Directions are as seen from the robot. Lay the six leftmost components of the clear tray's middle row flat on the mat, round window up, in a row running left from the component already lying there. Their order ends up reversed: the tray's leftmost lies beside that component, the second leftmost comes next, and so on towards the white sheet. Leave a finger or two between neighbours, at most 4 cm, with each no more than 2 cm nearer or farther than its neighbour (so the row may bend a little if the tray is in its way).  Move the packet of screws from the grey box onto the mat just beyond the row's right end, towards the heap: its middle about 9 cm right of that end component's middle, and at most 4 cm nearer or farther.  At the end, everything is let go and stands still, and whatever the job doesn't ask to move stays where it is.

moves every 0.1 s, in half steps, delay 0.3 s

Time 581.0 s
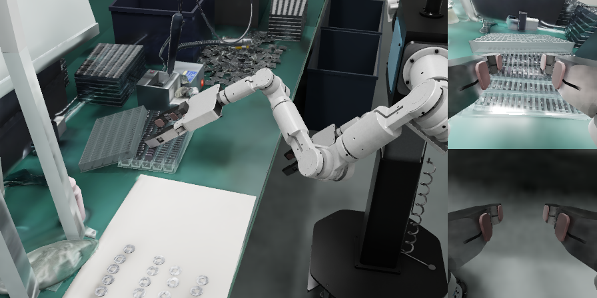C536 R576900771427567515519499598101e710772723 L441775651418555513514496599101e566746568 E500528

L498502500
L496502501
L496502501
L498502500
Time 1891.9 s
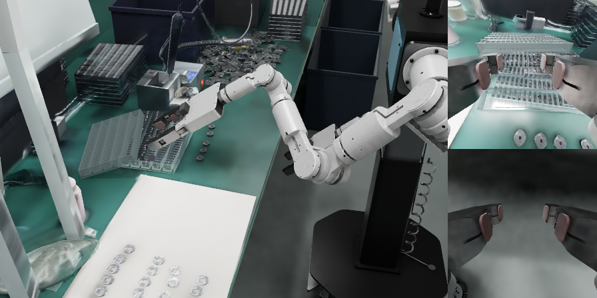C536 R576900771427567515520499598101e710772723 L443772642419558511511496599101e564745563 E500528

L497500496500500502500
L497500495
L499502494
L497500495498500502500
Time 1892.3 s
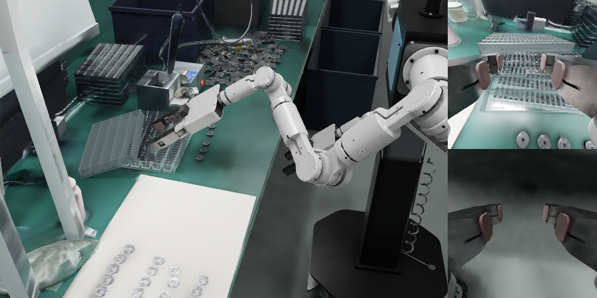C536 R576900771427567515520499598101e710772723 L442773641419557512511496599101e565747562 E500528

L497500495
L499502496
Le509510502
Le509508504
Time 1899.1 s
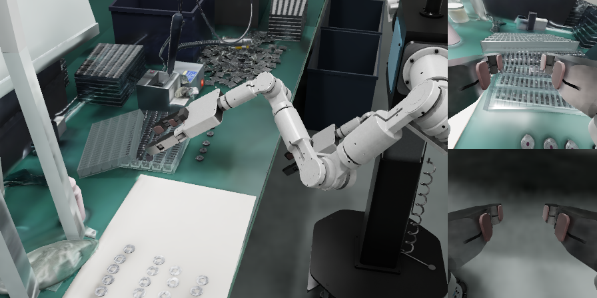C536 R576900771427567515520499598101e710772723 L441774639418556511511496599101e567750562 E500528

hold
hold
hold
L500500502
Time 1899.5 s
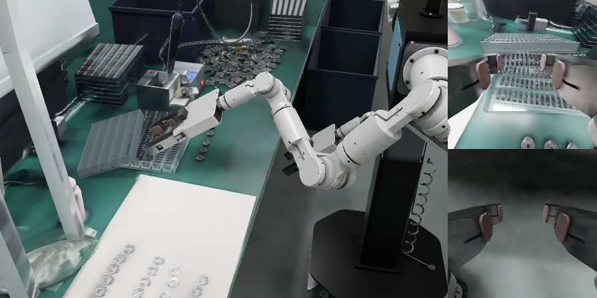C536 R576900771427567515520499598101e710772723 L441775639418556511511496599101e567750562 E500528

L501500506
L501500506
hold
L500504502
L502506500
L502506500
L500504500
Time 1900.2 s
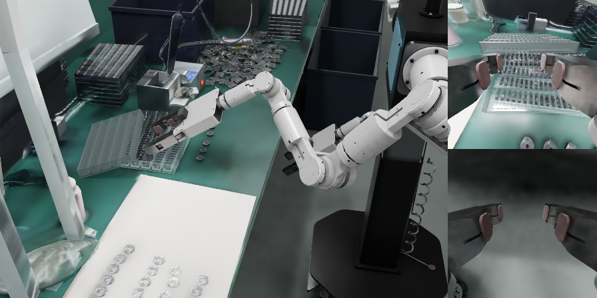C536 R576900771427567515520499598101e710772723 L441775640418556511511496599101e567750562 E500528

L500504500
L500504500
hold
hold
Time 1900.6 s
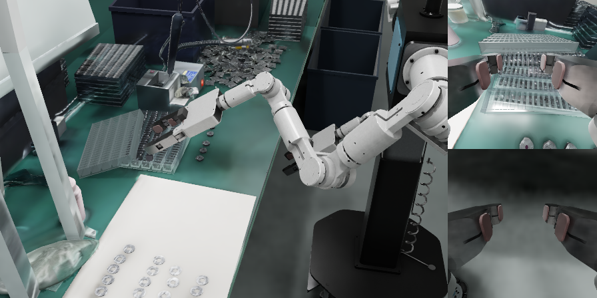C536 R576900771427567515520499598101e710772723 L441775640418556512511496599101e567750562 E500528

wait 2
L500502500
L498502500
L496502501
L496502501
L496502501
hold
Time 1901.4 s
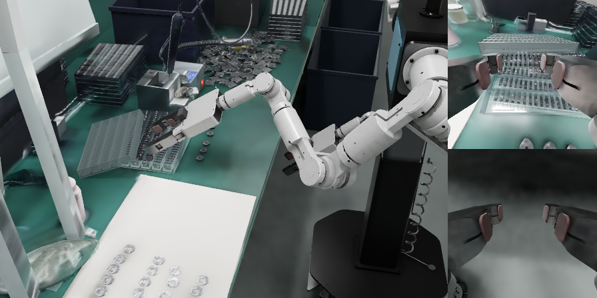C536 R576900771427567515520499598101e710772723 L440775640418555512511496599101e567750562 E500528

L496502501
L496502501
hold
hold
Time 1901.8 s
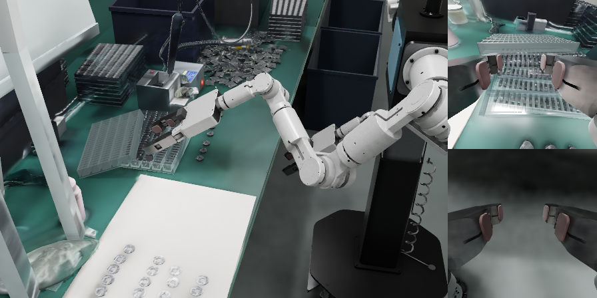C536 R576900771427567515520499598101e710772723 L439775640418555512512497599101e567749562 E500528

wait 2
L498500498
L496500499
hold
L496502501
L496502501
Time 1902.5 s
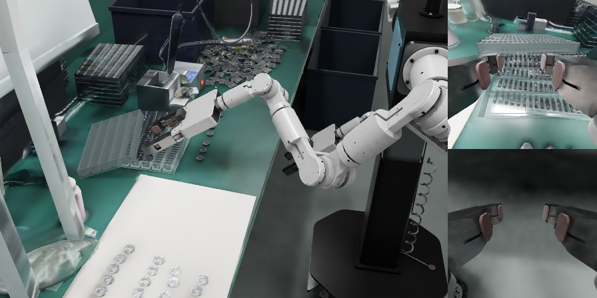C536 R576900771427567515520499598101e710772723 L439775640418556512512496599101e567749562 E500528

L498502498
L498502498
hold
hold
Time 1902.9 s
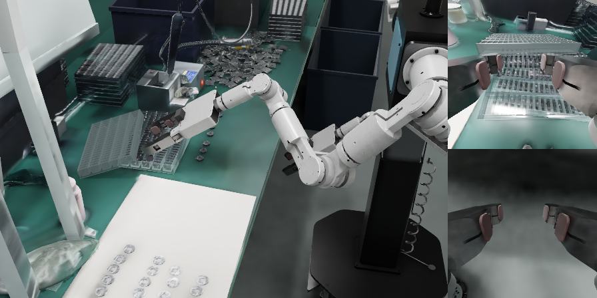C536 R576900771427567515520499598101e710772723 L438776640418556512511496599101e567749562 E500528

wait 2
L500496502
L500492502
L500488502
L500486502
L498484500
L498484500
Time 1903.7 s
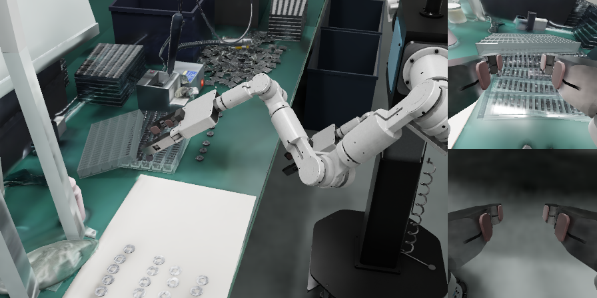C536 R576900771427567515520499598101e710772723 L438776640418556511512497599101e567749563 E500528

L498484500
L498482502
L502486489502500502475
L504490477505498503475e499508474
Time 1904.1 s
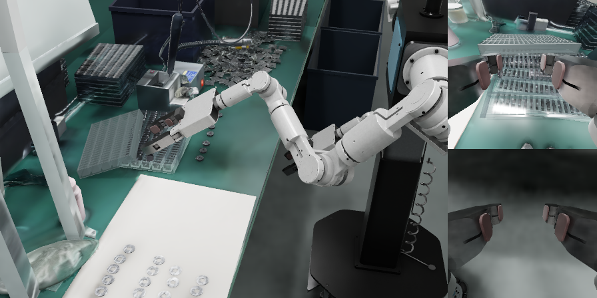C536 R576900771427567515520499598101e710772723 L438774640418556511511496599101e566748562 E500528

L503494473504496501500e499508474
L505494473504498501500
L505492473504498501500
L505496473504496499500
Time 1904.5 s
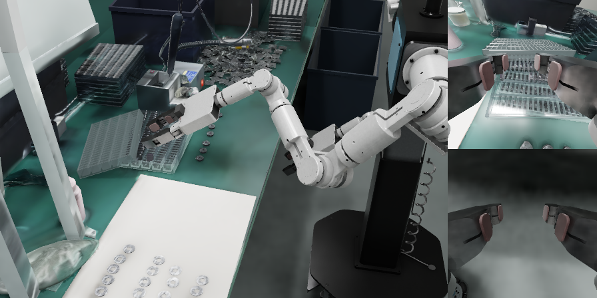C536 R577900771427567515520499598101e710772723 L438771636417555511510494599073e565748560 E500528

L501496485
L501502485506498501489
L502504477510494500490
L501508475508494498500
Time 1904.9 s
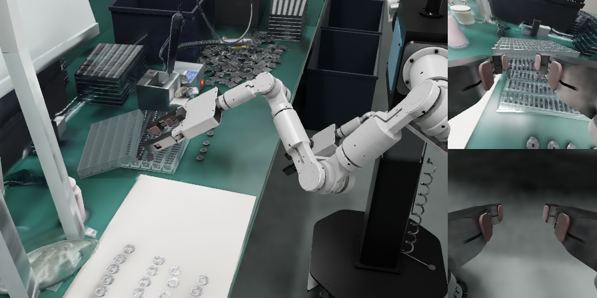C536 R577900771427567515520499598101e710772723 L440770633417555512508491599073e567751556 E500528

L500506480508494500500
L500504482508494500500
L502504489
L500502492504498499490
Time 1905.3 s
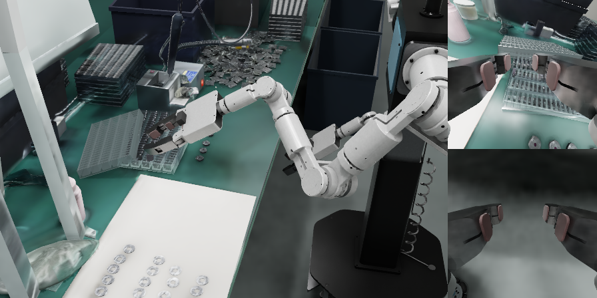C536 R577900771427567515520499598101e710772723 L440771628417554512503483598063e569753554 E500528

L500504488506496499490
L500504488506496501500
L498504490504498501500
L500504490504498499500
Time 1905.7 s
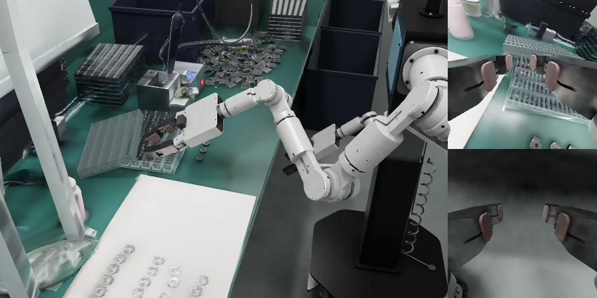C536 R577900771427567515520499598101e710772723 L440772625417554512500479598050e570755553 E500528

L500502490504496499500
L500502492504498499500
L500504492504498499500
L498502492
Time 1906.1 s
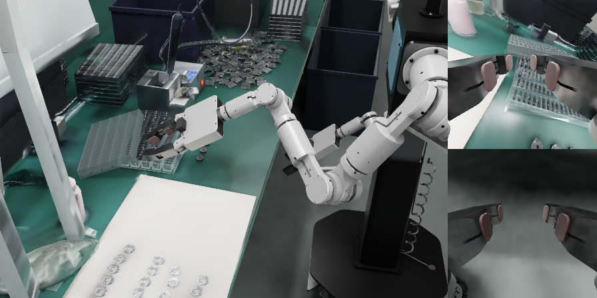C536 R577900771427567515520499598101e710772723 L440773624416553512498476597053e571757551 E500528

L499502494502498502500
L499500496
L501504496
L500502498502500500500
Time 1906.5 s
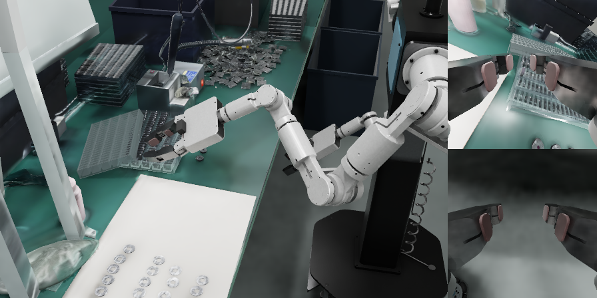C536 R577900771427567515520499598101e710772723 L440774622416553512497473596051e573758551 E500528

L499502496
L499502496
L499504496
L499504496
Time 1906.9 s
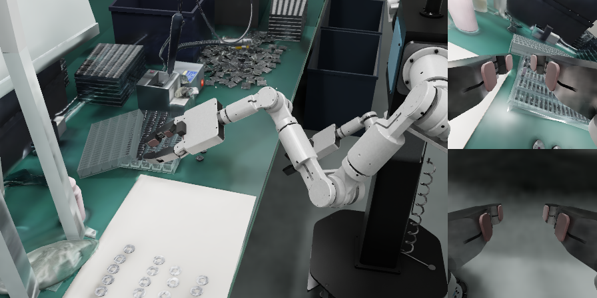C536 R577900771427567515520499598101e710772723 L440774621416553512496473596052e573758550 E500528

L499504496
L497504496502498500500
L497502496
L500502498
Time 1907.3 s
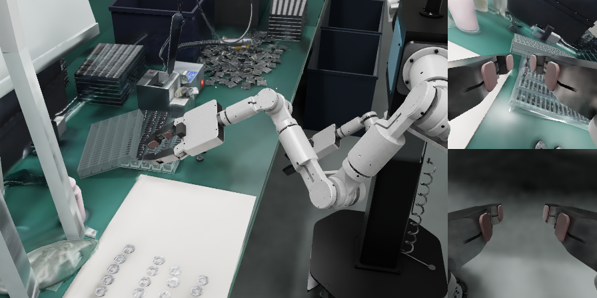C536 R577900771427567515520499598101e710772723 L440775620416553512496473596052e574759549 E500528

hold
hold
hold
hold
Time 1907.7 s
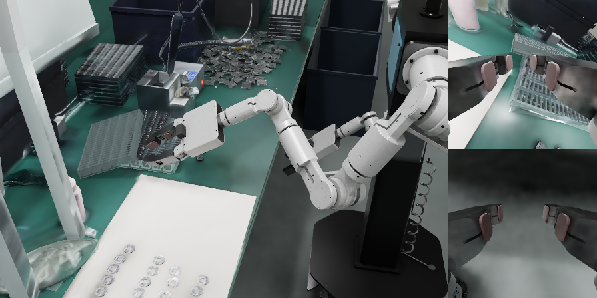C536 R577900771427567515520499598101e710772723 L440775620416553512496471596051e574759549 E500528

hold
hold
hold
hold
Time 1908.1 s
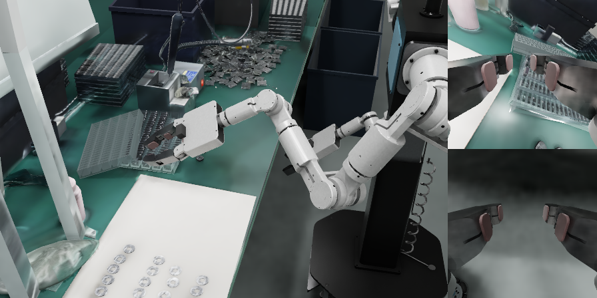C536 R577900771427567515520499598101e710772723 L440775620416553512496471596053e574759549 E500528

hold
hold
hold
L500502498
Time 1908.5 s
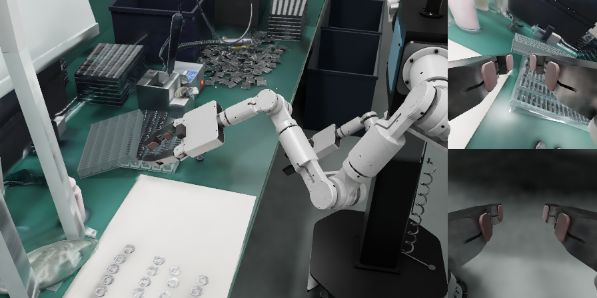C536 R577900771427567515520499598101e710772723 L440775620416553512496471596051e574759549 E500528

L500502498
L502502498
L499504496
L499504496
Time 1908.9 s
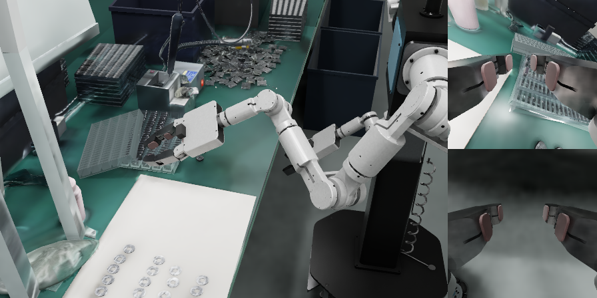C536 R577900771427567515520499598101e710772723 L440776620416553512496471596052e574759549 E500528

L499504496
L500504498
L500506500
hold
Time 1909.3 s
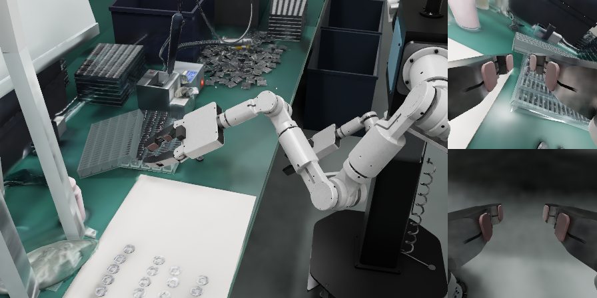C536 R577900771427567515520499598101e710772723 L440777619416553512496471596052e574759548 E500528

hold
hold
hold
hold
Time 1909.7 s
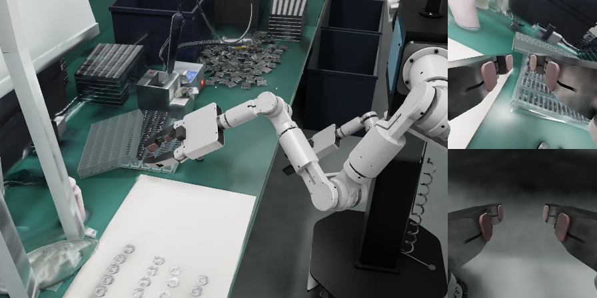C536 R577900771427567515520499598101e710772723 L440777620416553512496471596050e575760548 E500528

hold
hold
hold
L500502498
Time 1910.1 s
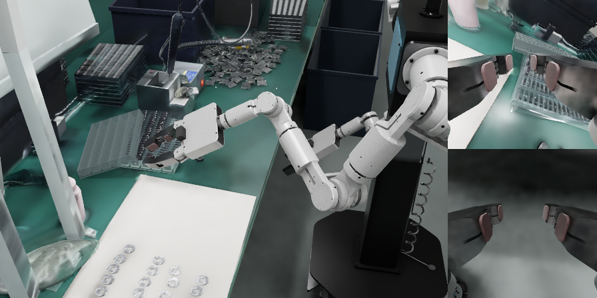C536 R577900771427567515520499598101e710772723 L440777620416553512496471596053e575760548 E500528

L499502496
L499502496
L500504498
L500506498
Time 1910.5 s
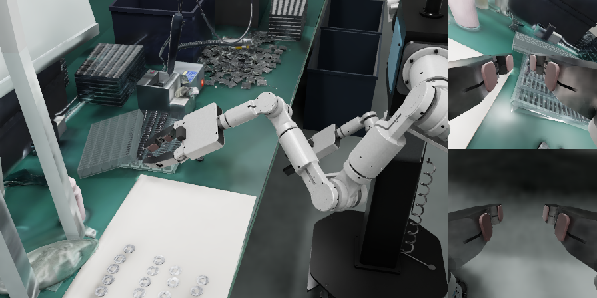C536 R577900771427567515520499598101e710772723 L439777619416553512496471596050e575760548 E500528

L500504498
L500504500
L500506500
hold
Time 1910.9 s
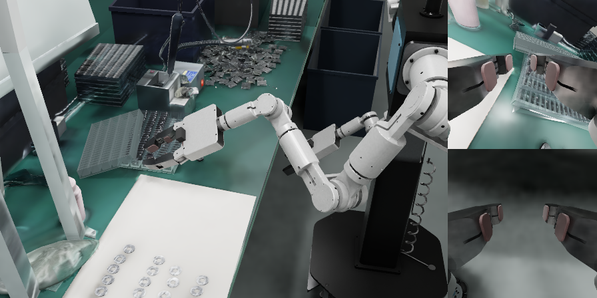C536 R577900771427567515520499598101e710772723 L439778619416553512496471596052e575760548 E500528

L500504500
L500504500
hold
hold
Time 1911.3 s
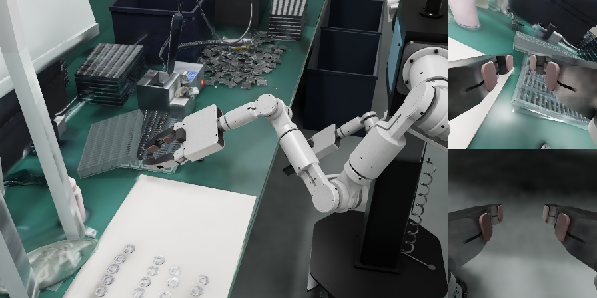C536 R577900771427567515520499598101e710772723 L439778619416553513496471596052e575760547 E500528

hold
hold
hold
hold
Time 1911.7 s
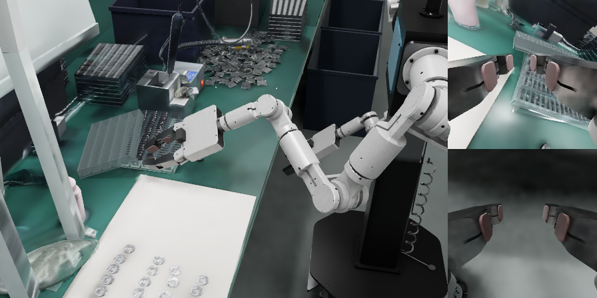C536 R577900771427567515520499598101e710772723 L439778619416553513496471596052e576760547 E500528

L500502500
L498504500
hold
L498502500
L496500501
L496500501
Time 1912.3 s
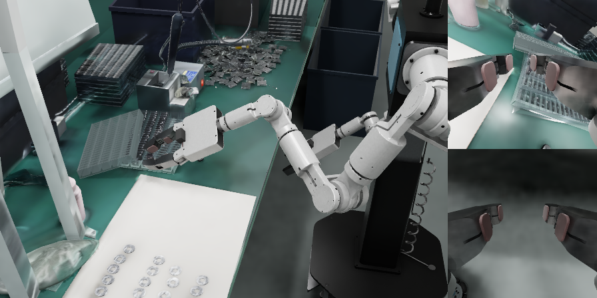C536 R577900771427567515520499598101e710772723 L439778619416552513496471596052e576761547 E500528

L496500501
L496502501
L496500501
L496500499
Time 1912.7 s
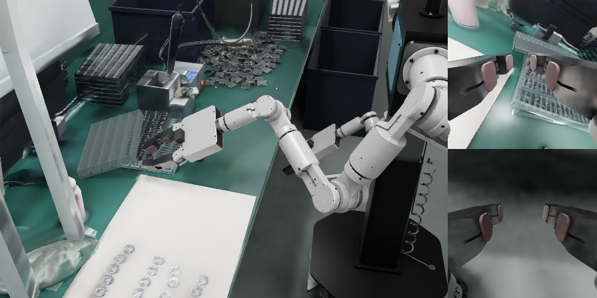C536 R577900771427567515520499598101e710772723 L438779619416552513496470595052e575760547 E500528

hold
hold
hold
hold
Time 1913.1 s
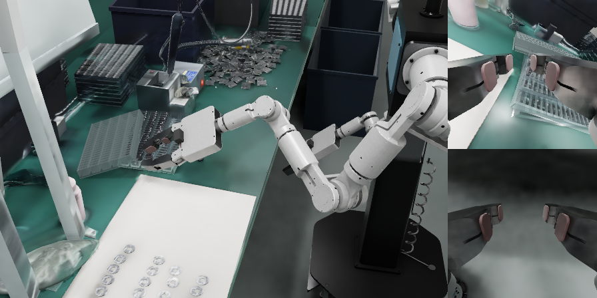C536 R577900771427567515520499598101e710772723 L438779619416552513496470595052e575760547 E500528

L498500502
L496500503
hold
L498500500
L498500500
L496500503
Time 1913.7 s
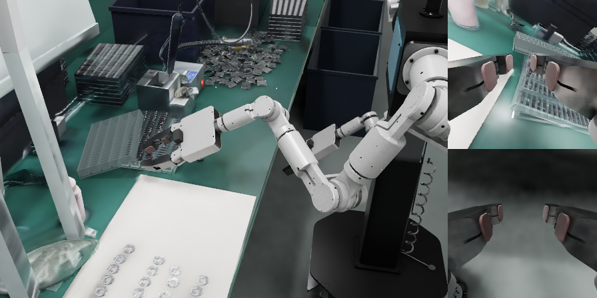C536 R577900771427567515520499598101e710772723 L437779619416552512496471596052e575760547 E500528

hold
hold
hold
hold
L500496498
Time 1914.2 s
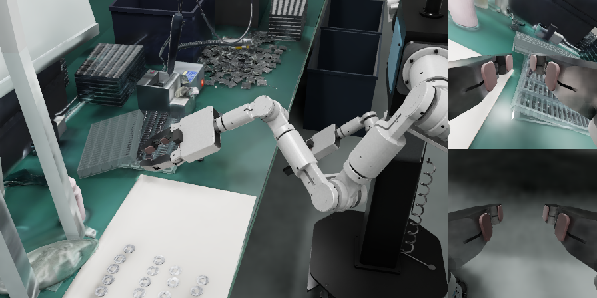C536 R577900771427567515520499598101e710772723 L437779619416552512496471596052e575760548 E500528

L502492498
L504490499
L506492499
L506496501
L506498501
L506498501
L504498499
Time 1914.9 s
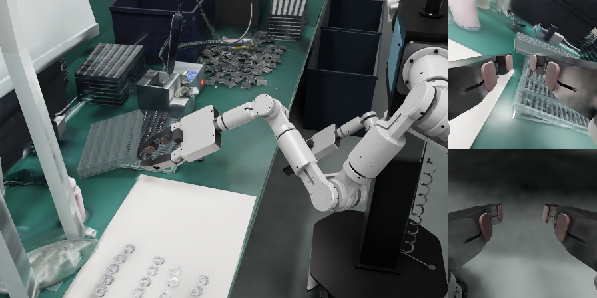C536 R577900771427567515520499598101e710772723 L437778618416553512495471596052e574760548 E500528

L504502499
L504504499
hold
hold
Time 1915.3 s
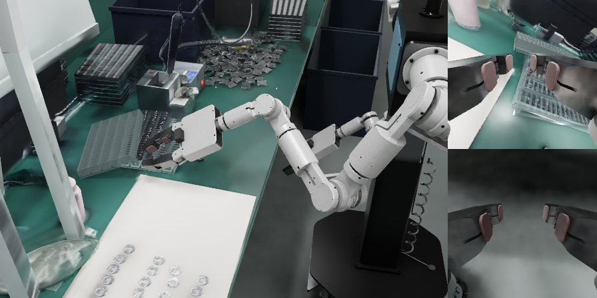C536 R577900771427567515520499598101e710772723 L438778619416553512495471595052e575760548 E500528

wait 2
L500498502
L501498504
L499498506
L499498506
L501500506
hold
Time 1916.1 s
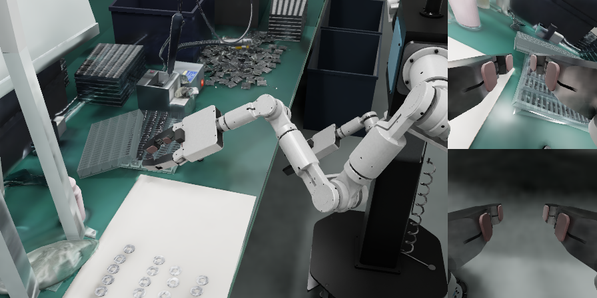C536 R577900771427567515520499598101e710772723 L439778619416553512495471596052e575760548 E500528

hold
hold
hold
L500502500
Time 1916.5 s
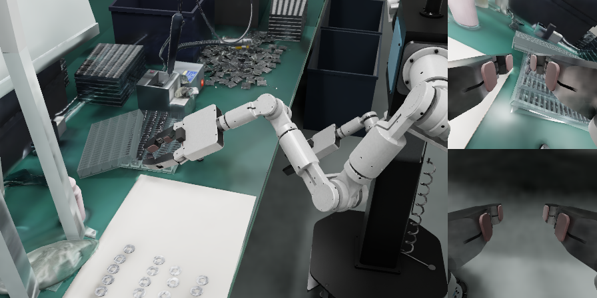C536 R577900771427567515520499598101e710772723 L439778619416553512496471596052e575760548 E500528

L500504500
L500506500
hold
L500504500
L498504500
hold
L498502500
L496504501
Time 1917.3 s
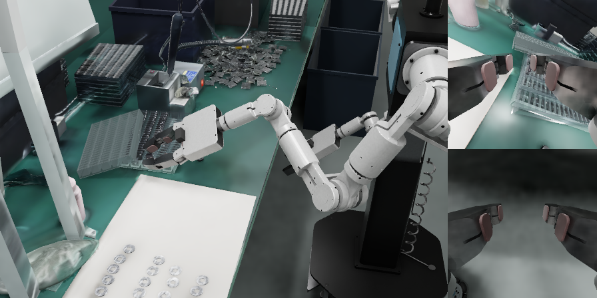C536 R577900771427567515520499598101e710772723 L439778619416552512496471596052e575760548 E500528

L496504501
hold
L498502500
L496502501
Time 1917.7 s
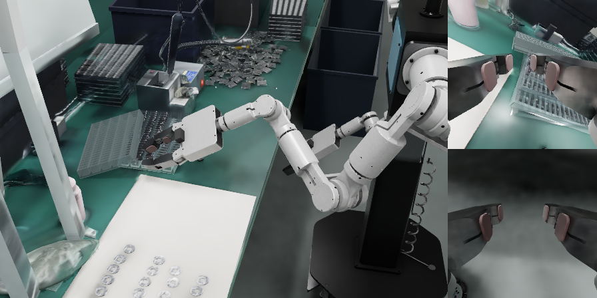C536 R577900771427567515520499598101e710772723 L438779620416552512495471595052e575760548 E500528

hold
hold
hold
hold
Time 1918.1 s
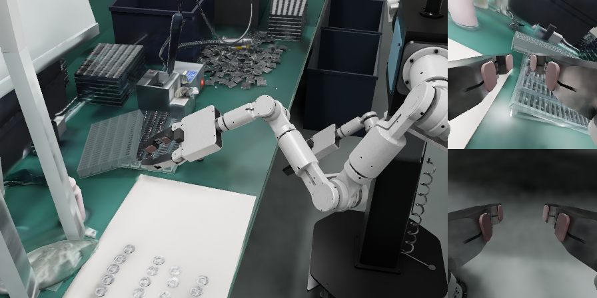C536 R577900771427567515520499598101e710772723 L437779620415552512496471595052e575760548 E500528

L500502500
L498504498
L498502498
L498502498
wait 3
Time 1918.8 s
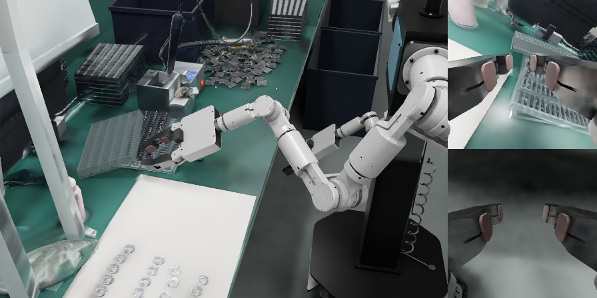C536 R577900771427567515520499598101e710772723 L437779620415552513496470595052e575760548 E500528

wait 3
L498496500
L498492500
L500490502
L500488500
L502488500
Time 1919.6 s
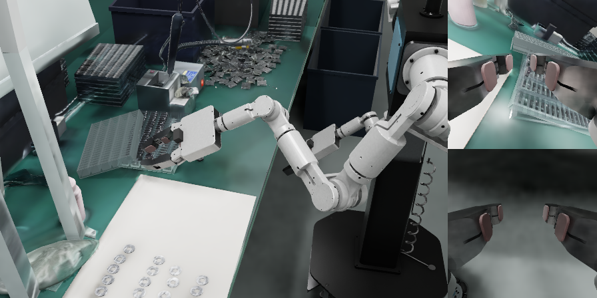C536 R577900771427567515520499598101e710772723 L437779620416552512496471595052e575760548 E500528

L502488500
L502492500
L504494499
L504496499
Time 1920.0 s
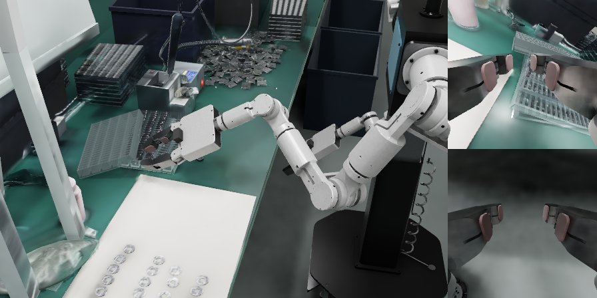C536 R577900771427567515520499598101e710772723 L437779619416553512495471596052e574759548 E500528

L504498499
hold
L504500499
L506498499
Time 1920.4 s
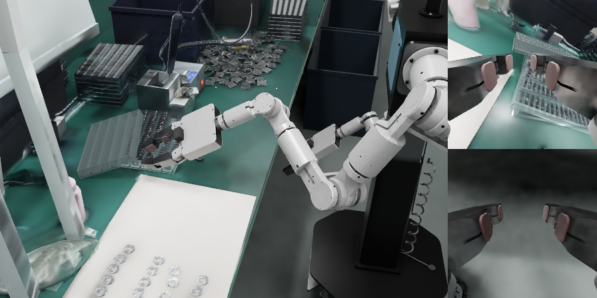C536 R577900771427567515520499598101e710772723 L438777619416553512495471596052e574759548 E500528

L506500499
L504500499
hold
hold
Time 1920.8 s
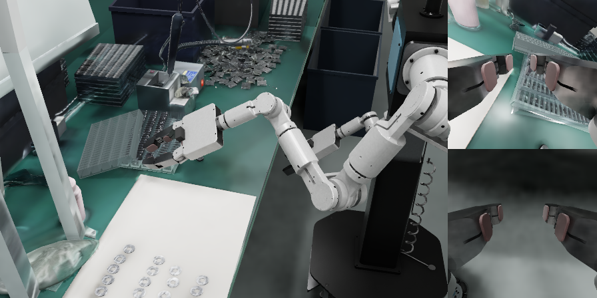C536 R577900771427567515520499598101e710772723 L439778619416553512495471595052e575760548 E500528

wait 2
L500500500
L500502500
L500504500
L500506500
L500504500
L498504500
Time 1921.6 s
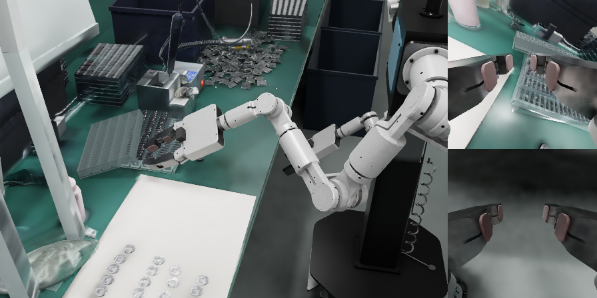C536 R577900771427567515520499598101e710772723 L439778619416553512495471596052e575760548 E500528

L498506500
L498504500
L498502498
L498502498
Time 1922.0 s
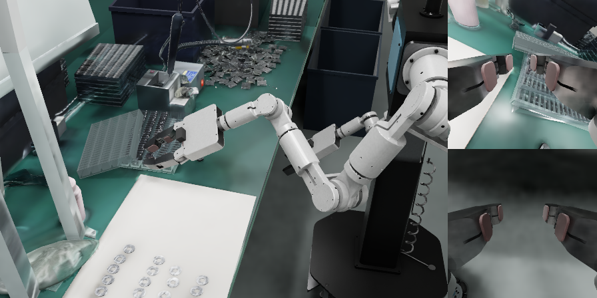C536 R577900771427567515520499598101e710772723 L439778620416553512496471596052e575760548 E500528

L498504500
L496502501
hold
hold
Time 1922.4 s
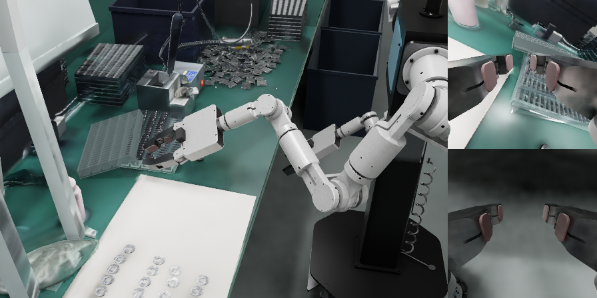C536 R577900771427567515520499598101e710772723 L439779620416553512496471596052e575760548 E500528

hold
hold
L500502498
L498504498
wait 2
L498500500
